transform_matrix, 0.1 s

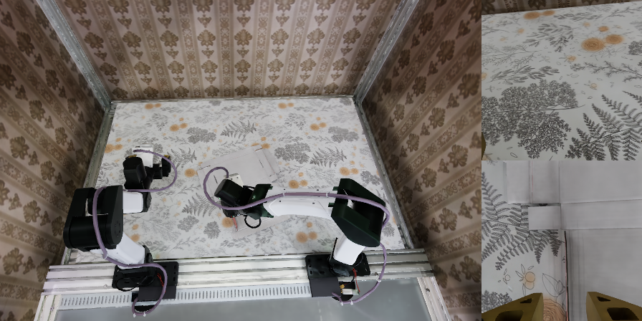R 205 30 66, 39 29 -88, 33 -93 -16, 24. L 393 321 84, 91 2 -41, -1 -100 -6, 93. Camera -146 25 935, 52 -3 -86, -5 -100 1
right matrix: 0.863 0.325 0.386 0.205 0.222 -0.931 0.288 0.030 0.454 -0.162 -0.876 0.066; gripper: 0.024
left matrix: 0.410 -0.010 0.912 0.393 -0.062 -0.998 0.017 0.321 0.910 -0.064 -0.410 0.084; gripper: 0.093

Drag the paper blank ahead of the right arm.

right matrix: 0.863 0.327 0.385 0.210 0.224 -0.931 0.288 0.032 0.452 -0.162 -0.877 0.057
left matrix: 0.409 -0.010 0.912 0.393 -0.062 -0.998 0.017 0.321 0.910 -0.064 -0.409 0.085
